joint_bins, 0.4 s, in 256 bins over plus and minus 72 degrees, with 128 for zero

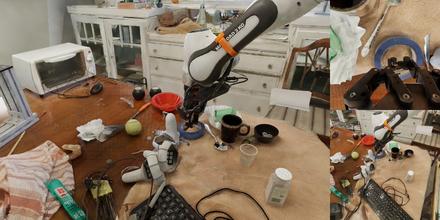R joints -10 37 0 -103 -1 139 10, 647 -115 55, 0 0 -100, 33 94 0, 38. Camera 371 526 523, 46 -73 -51, -85 -52 -2

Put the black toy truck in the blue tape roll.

128 133 128 129 128 132 128 0
